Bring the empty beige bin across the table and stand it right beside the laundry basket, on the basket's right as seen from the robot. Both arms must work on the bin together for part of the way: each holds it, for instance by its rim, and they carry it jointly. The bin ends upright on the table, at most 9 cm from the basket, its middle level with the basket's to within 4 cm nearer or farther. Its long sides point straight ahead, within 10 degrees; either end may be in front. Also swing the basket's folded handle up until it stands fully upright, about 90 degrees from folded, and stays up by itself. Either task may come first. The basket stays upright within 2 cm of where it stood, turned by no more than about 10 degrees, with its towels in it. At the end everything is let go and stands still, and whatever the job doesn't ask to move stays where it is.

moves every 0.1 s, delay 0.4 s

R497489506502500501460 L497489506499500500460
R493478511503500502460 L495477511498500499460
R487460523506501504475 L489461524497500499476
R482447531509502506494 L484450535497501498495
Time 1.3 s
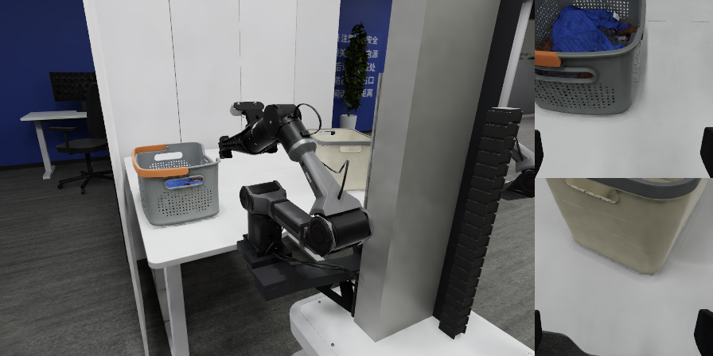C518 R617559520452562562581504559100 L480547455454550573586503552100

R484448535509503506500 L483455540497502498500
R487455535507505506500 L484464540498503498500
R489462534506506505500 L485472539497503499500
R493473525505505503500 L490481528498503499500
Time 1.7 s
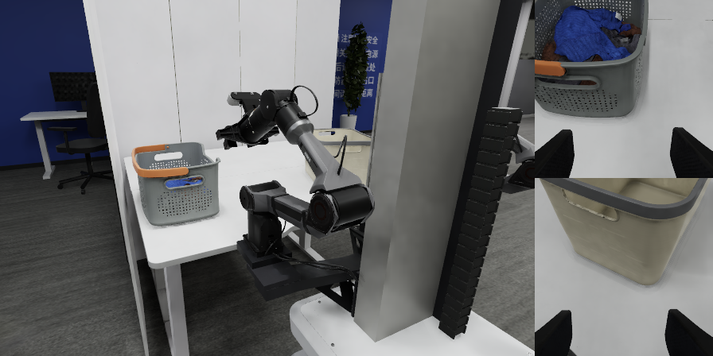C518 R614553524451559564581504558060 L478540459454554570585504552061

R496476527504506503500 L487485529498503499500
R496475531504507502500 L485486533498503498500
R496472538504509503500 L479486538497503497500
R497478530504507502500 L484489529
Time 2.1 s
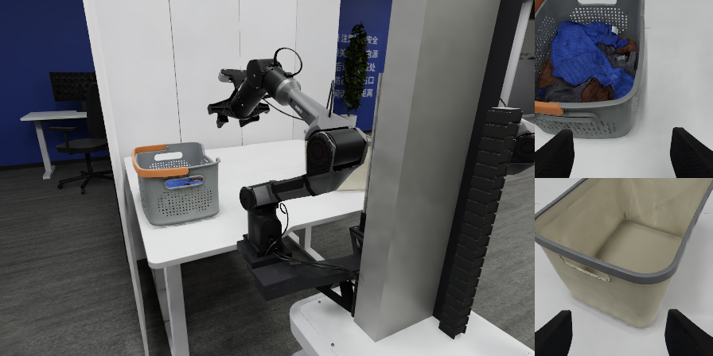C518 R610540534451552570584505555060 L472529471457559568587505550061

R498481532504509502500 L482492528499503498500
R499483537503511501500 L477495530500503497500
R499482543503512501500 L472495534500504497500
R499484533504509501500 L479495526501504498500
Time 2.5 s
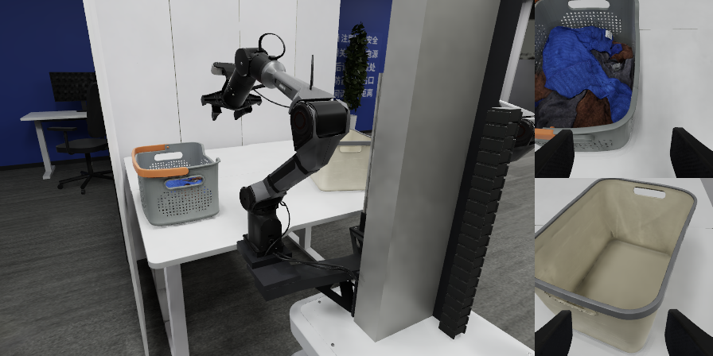C518 R608533543455550574587505549060 L467526480461564567588505547061

R499489533504508501500 L477497524501504497500
R499493538503510500500 L471500524501503496500
R499494545502511500500 L466502526502503496500
R500494534502508500500 L475502520502503497500
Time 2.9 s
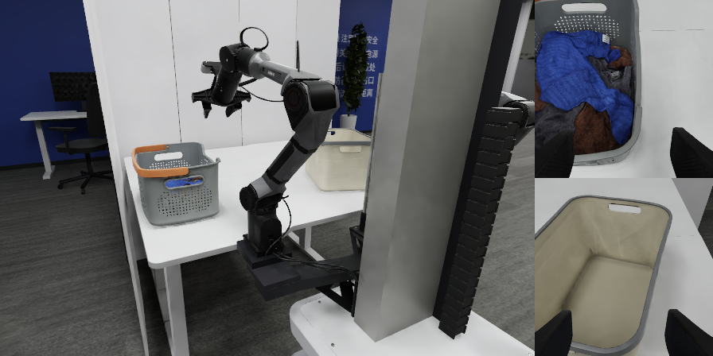C518 R608529554464549579592506539060 L460526489466567566590503544061

R499499533502507500500 L473503517503503497500
R499504536501508499500 L468502515504502497500
R498508542500509499500 L461504516504502497500
R499504532501507499500 L472504513504502498500
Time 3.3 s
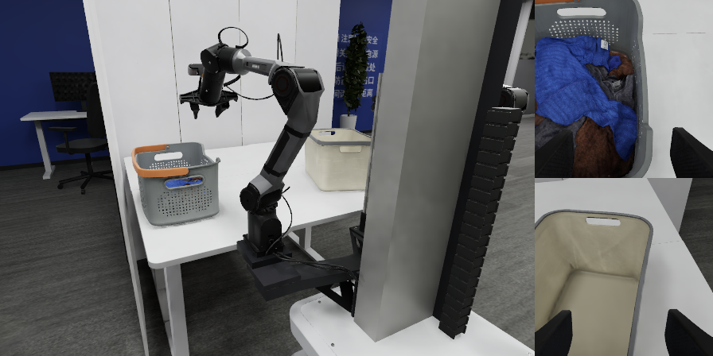C518 R608529566473549583596505529060 L450528496472570566591498541061

R498508530500505499500 L471505510504502498500
R497514531499505498500 L467506509505501498500
R496519536499505498500 L460507509506501497500
R497513527500504499500 L470505507505501498500
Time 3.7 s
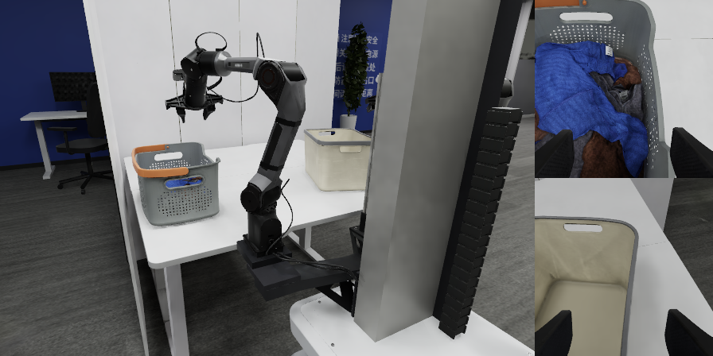C518 R607533577481551584598503520060 L440531500476570568592494539061

R497513523499503499500 L470506504505501498500
R497515522499502499500 L468508502506500498500
R496521524498502498500 L463510502507500498500
R497515519 L472507501506500498500
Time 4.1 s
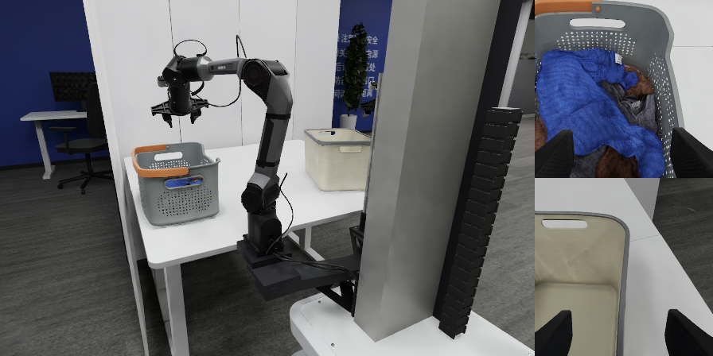C518 R606540586487554583599501514060 L429535502478568570592490538061

R498505512 L472508499506500498500
R499498507 L469509497507500499500
R500496505 L464512495507499498500
R500496505 L473509497506500499500
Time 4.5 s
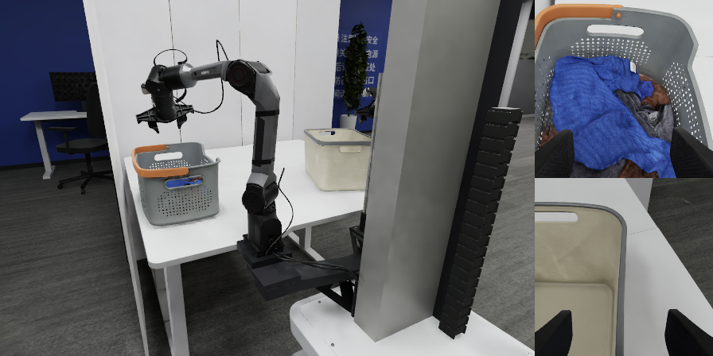C518 R605547592491557581599499512060 L418539502479565573591486538061

R500496504 L474509496506499499500
R500497504 L472510494507499499500
R499498503 L471512493507499499500
R500499502 L474510493506499499500
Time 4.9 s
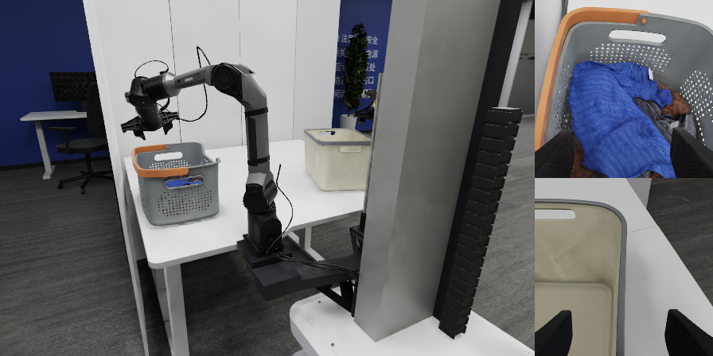C518 R605548593491558581599499511060 L407544500479561576590482539061

L480508495505499499500
L485505496505499500500
L488504497505500500500
L489503498504500500500
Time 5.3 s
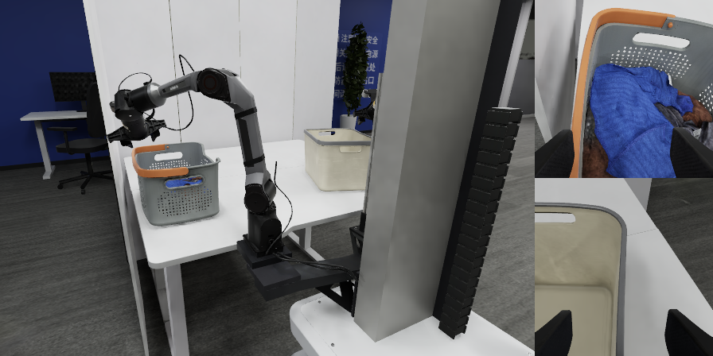C518 R605547594491557582599499511060 L397550496477558579589479541061

L491502499504500499500
L492501499503500499500
L493500499503500500500
L494500499503500500500
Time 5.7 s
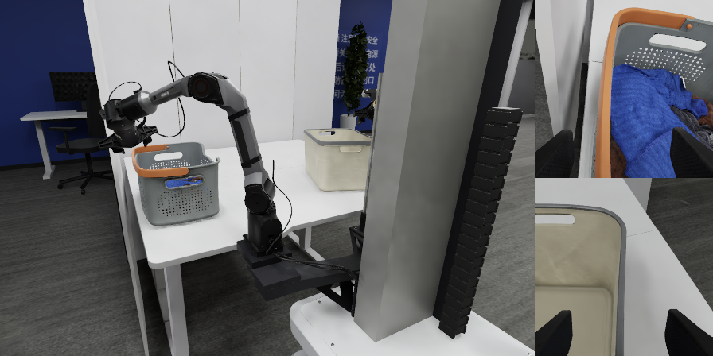C518 R605547594491557582599499511060 L392553494476555580588477542061

L494500499504501500500
L495499500503501500500
L497497502503501500500
L499496503
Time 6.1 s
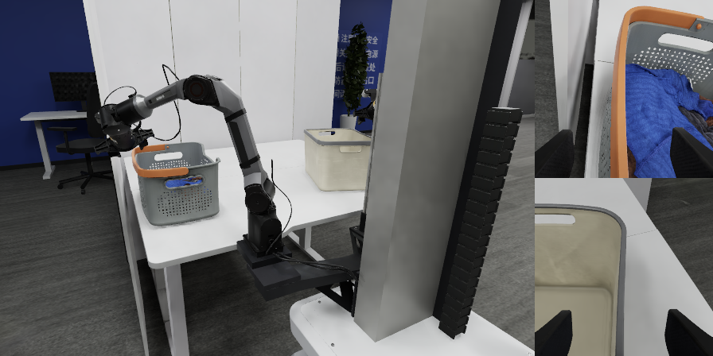C518 R605547594491557582599499511060 L390555493475554580587476543061

L500495503
L500496503
L500496503
L500497502
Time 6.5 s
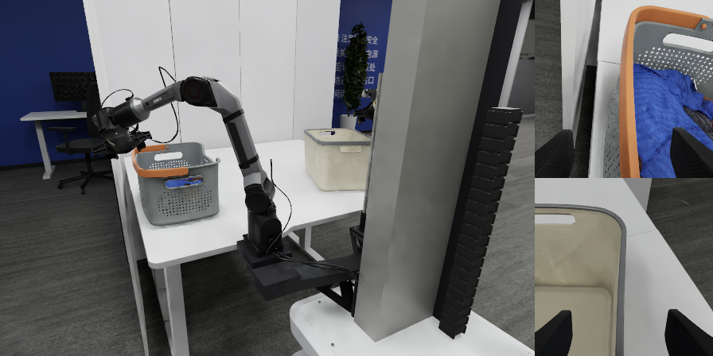C518 R605547594491557582599499511060 L388556492475554581587476543061

L500498501
hold
hold
hold
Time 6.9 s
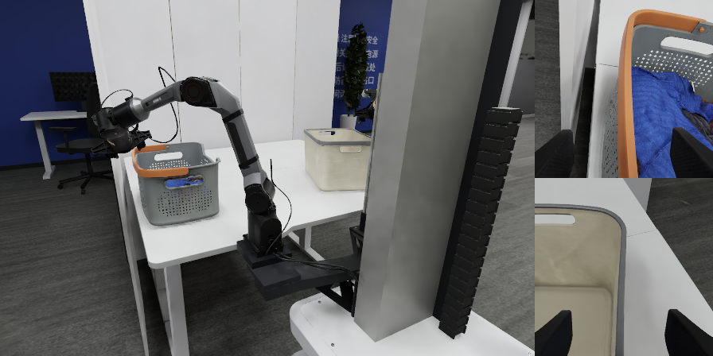C518 R605547594491557582599499511060 L388556493476552582587476542061

L500507506498501495500
L500514512495502491500
L502524517492504486500
L507532522490506482500
L513535521491506482500
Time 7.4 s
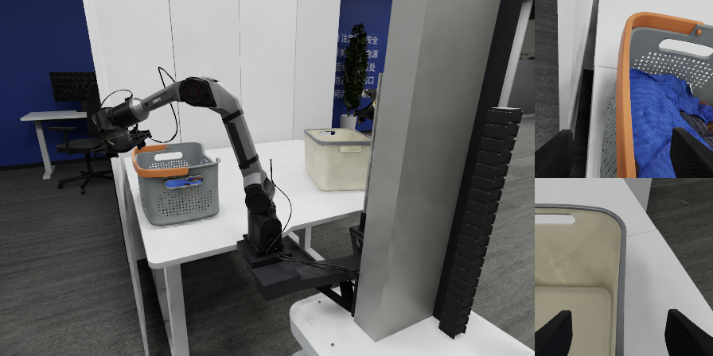C518 R605547594491557582599499511060 L388555493476552582588475541061

L518536518491505482500
L519525513494503489500
L518514510496502494500
L515504507
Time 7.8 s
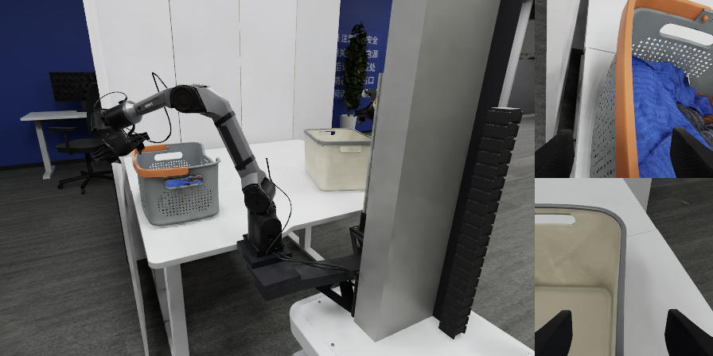C518 R605547594491557582599499511060 L387562498487560579585465540061

L513499505
L508489503
L505482501
L505473502498499504500
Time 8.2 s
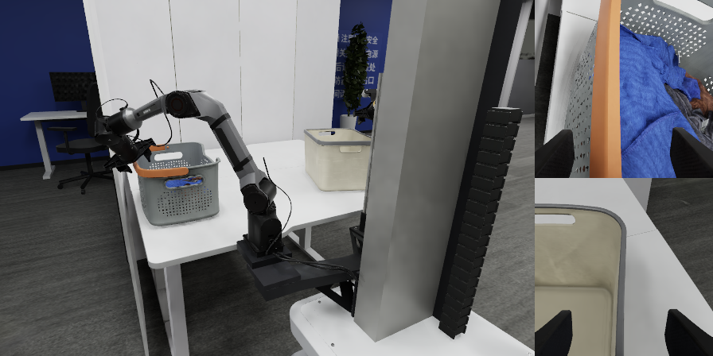C518 R605547594491557582599499511060 L393570502498564576581456539061

L507466503496500507500
L514456506495501512500
L520451510493501515500
L529450514492501517500
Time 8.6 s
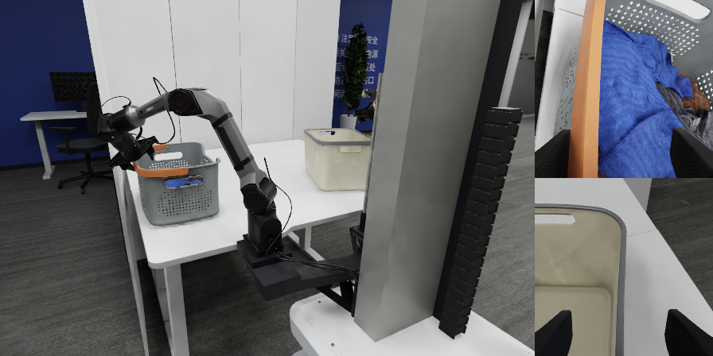C518 R605547594491557582599499511060 L394568503499565576581456539061

L536453518492501517500
L542461520492501515500
L546468521493501514500
L546478521493501512500
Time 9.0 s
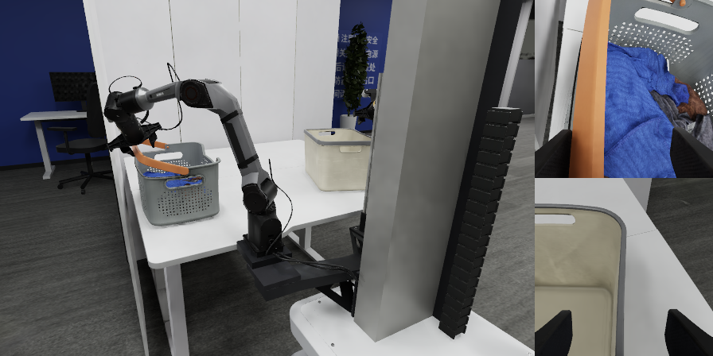C518 R605547594491557582599499511060 L397555504489569572585469542061

L544486519494500511500
L529493512496499507500
L522496509498499505500
L521496508498498504500
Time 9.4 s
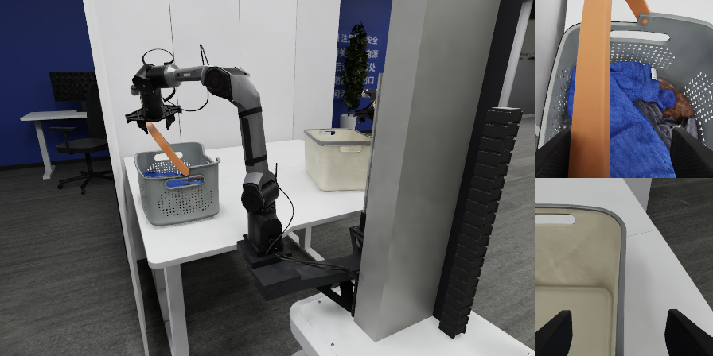C518 R605547594491557582599499511060 L409540510478571566590489542061

L519496507499499503500
L516496506
L509497503
L505497502
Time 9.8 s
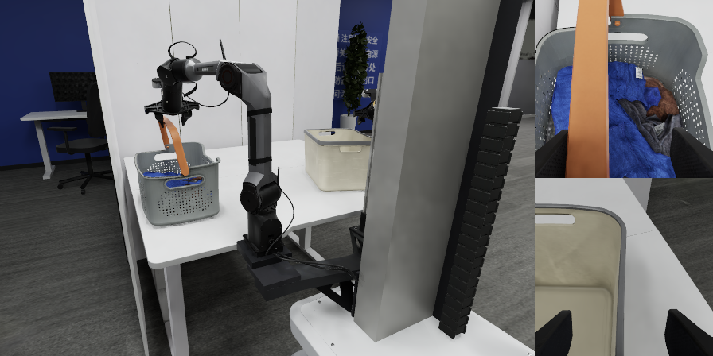C518 R605547594491557582599499511060 L420538515474573563591497541061

L502486499503499504500
L501475496506499505500
L507466494510501506500
L512461493513503507500
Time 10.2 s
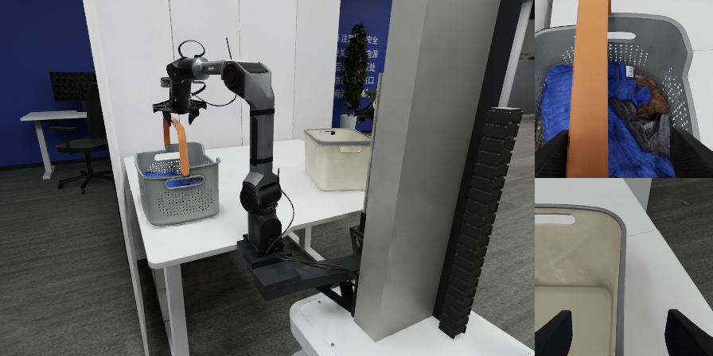C518 R605547594491557582599499511060 L424537517474574562591498541061

L510471495510502506500
L505485497506501504500
L500495499503499502500
L498498498502498502500
